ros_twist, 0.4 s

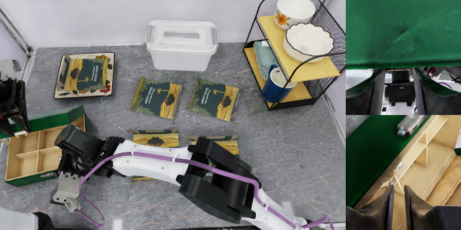R 231 304 66, 6 76 -65, 5 64 76, 15. L 242 366 210, 1 -1 -100, 24 -97 1, 34. Camera -2 -8 707, 49 1 -87, 0 -100 -1

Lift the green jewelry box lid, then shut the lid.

right_twist: {linear: {x: -0.014, y: -0.100, z: 0.076}, angular: {x: 0.09, y: 0.04, z: 0.00}}
right_gripper: {position: 0.016}
left_twist: {linear: {x: 0.001, y: -0.001, z: -0.001}, angular: {x: 0.00, y: 0.00, z: 0.00}}
left_gripper: {position: 0.000}
